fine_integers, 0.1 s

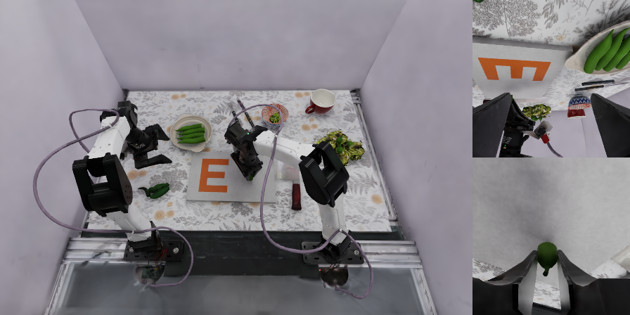R 273 -25 51, 17 10 -98, 54 -84 1, 21. L 329 284 134, 13 -26 -96, 97 24 7, 93. Camera -198 2 934, 53 2 -85, 2 -100 -2
27338,-2470,5125,-29589,-8656,-2897,2142,32908,28383,13353,17798,22435,-1794,9261

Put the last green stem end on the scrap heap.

27517,-2309,6735,-29453,-8609,-3293,1482,32907,28360,13364,17799,22413,-1796,9271
